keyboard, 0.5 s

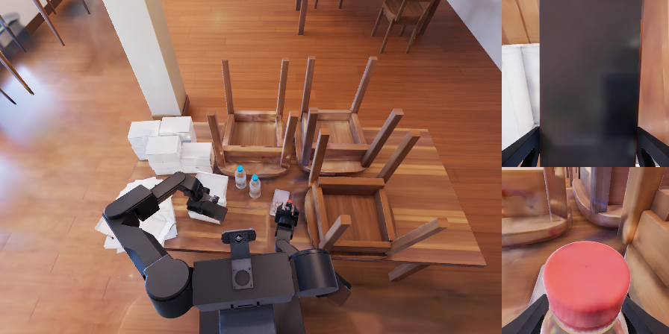R 158 1198 600, 22 30 93, 97 -1 -23, 56. L -248 1158 586, 12 99 -4, -27 0 -96, 73. Camera 1324, -2 82 57, 100 2 0

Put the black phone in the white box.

R> x6 L> a40 f8 w39 i2 j6 x11
